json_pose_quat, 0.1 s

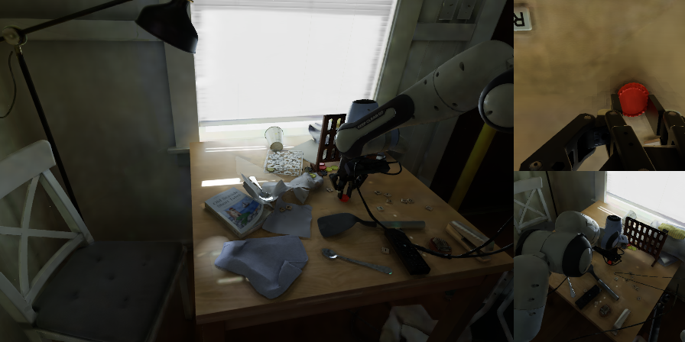R 649 -248 19, -1 -1 -100, 57 82 -1, 30. Camera 282 607 646, 58 -62 -53, -72 -70 3
{"arm": {"position": [0.649, -0.248, 0.019], "rotation": [0.005, -0.298, -0.955, 0.005], "gripper": 0.030}}

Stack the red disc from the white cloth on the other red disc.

{"arm": {"position": [0.651, -0.247, 0.018], "rotation": [-0.003, -0.295, -0.955, 0.000], "gripper": 0.000}}
